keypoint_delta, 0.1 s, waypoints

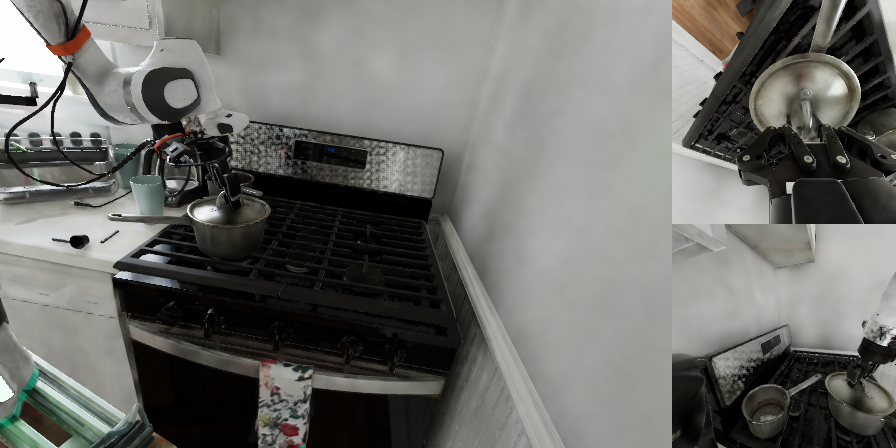R -217 306 744, 23 96 16, -61 1 79, 41. Camera 462, 5 41 91, 99 -12 0

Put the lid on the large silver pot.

R486465499498499505503499497
